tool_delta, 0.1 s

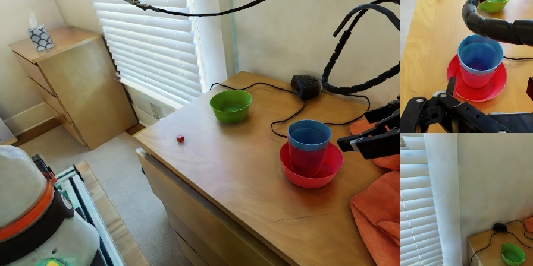R 204 296 336, -50 64 58, 76 -1 66, 87. Camera 434, -10 61 79, 99 17 0

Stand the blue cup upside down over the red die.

R499498510500499500500
